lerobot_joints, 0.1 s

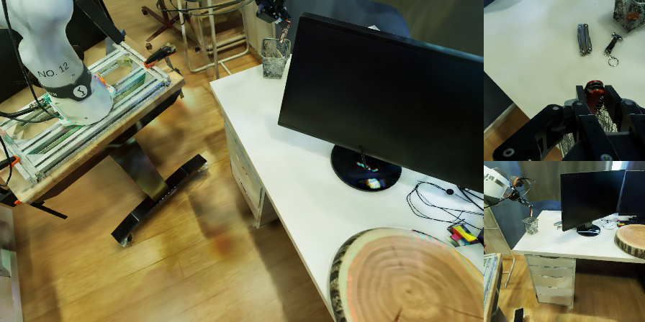R joints 132 41 -69 -133 -36 183 -81, 561 -297 215, 30 -64 -71, -93 -35 -8, 26. Camera -67 -695 733, 33 31 -89, 67 -74 -1
{"j1.pos": 132.3, "j2.pos": 41.4, "j3.pos": -69.0, "j4.pos": -133.4, "j5.pos": -36.2, "j6.pos": 183.3, "j7.pos": -80.5, "grip.pos": 29}

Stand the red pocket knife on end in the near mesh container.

{"j1.pos": 132.1, "j2.pos": 42.0, "j3.pos": -68.7, "j4.pos": -133.4, "j5.pos": -36.0, "j6.pos": 183.8, "j7.pos": -80.2, "grip.pos": 0}
